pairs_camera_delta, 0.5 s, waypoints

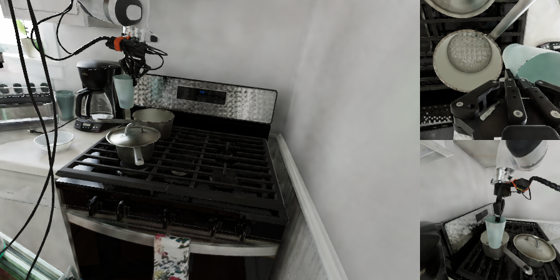R -316 -239 926, -21 83 52, -96 -27 4, 3. Camera 480, 10 -90 -41

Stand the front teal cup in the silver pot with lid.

position x=+70 y=+18 z=+28 rotation rx=-2.5 ry=+0.7 rz=+0.6 grip=-3
